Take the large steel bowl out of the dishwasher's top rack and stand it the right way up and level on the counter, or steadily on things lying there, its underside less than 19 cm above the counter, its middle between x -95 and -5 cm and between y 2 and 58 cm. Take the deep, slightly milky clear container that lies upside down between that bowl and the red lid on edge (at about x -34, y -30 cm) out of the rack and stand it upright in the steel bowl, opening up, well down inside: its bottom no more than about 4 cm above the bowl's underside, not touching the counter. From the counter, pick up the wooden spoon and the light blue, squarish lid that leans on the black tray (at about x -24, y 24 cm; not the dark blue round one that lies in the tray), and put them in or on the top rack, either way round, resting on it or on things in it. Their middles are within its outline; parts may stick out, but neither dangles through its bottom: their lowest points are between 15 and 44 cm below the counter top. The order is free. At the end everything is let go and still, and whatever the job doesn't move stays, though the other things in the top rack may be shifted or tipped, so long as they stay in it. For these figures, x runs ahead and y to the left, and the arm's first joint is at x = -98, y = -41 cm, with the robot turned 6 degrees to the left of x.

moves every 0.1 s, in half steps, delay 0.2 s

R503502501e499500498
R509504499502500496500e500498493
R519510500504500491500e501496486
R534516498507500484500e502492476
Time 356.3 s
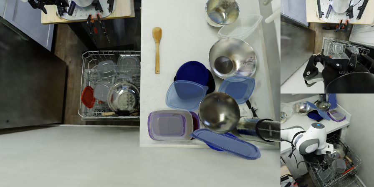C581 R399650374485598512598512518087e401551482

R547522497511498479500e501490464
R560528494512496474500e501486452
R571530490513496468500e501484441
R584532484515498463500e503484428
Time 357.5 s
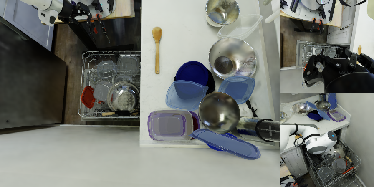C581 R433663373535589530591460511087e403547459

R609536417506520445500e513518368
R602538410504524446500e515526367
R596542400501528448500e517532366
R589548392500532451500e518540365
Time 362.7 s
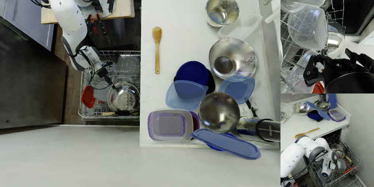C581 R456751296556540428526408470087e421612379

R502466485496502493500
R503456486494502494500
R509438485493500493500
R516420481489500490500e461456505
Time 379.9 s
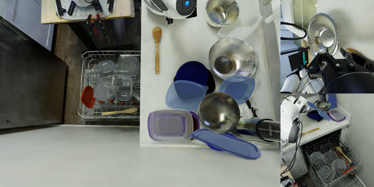C581 R536659389496577564522563425058e441575409

R412506471499462503507
R402508473499462503505
R412506479498468504500
R404504481498468504507e486474520
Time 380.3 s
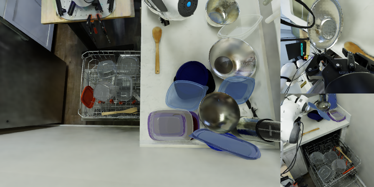C581 R525659385485577562534563430068e441575408

R396502479496464505507
R383500477496462505505
R402496482494468506500
R403498479496466505507
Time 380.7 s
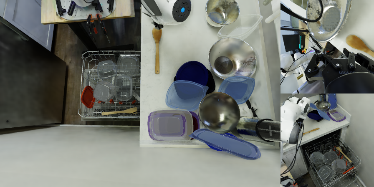C581 R514661382477577560542563435075e439574408

R398500475496464505507
R390504469497460507507
R410500475497470507500
R410502471499468505506
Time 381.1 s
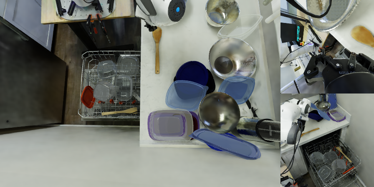C581 R503663378468577555550563440082e436571409

R405504464498466504506
R397506455496462505506
R418502466498470504500
R422504461497468502500
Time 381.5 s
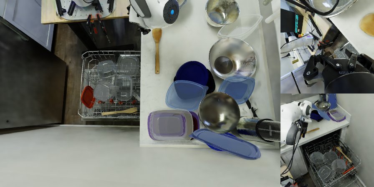C581 R492666374460577550556564447087e434569410

R422510454497466502500
R415516442494462501500
R434512453494470501500e494484520
R435512448496468500500e496486516
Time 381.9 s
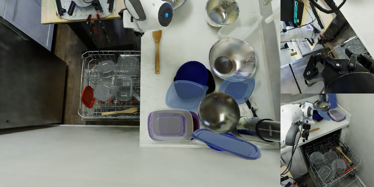C581 R481668369452576544561565455087e433568410

R433514440496464500500
R428516432494460501500
R443512446495468503500
R444514443495468503500
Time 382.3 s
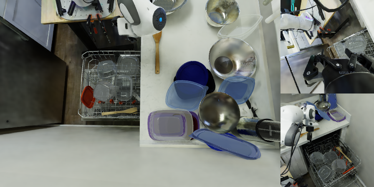C581 R472672362447576537566565462087e432568410

R443516437495464503500
R437522424497460502500
R448516438497468502500
R449520435498466501500
